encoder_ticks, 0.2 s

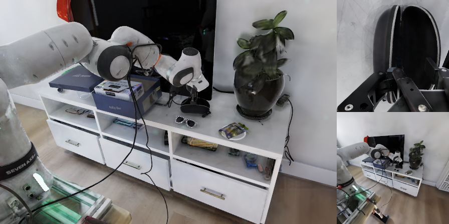R joints -17 79 4 -50 11 146 49, 817 -184 63, 34 11 -93, 90 27 36, 38. Camera -187 -624 700, 72 44 -54, 48 -87 -7
1854,2946,2098,1485,2171,3713,2605,38

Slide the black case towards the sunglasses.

1848,2870,2099,1380,2179,3740,2596,38
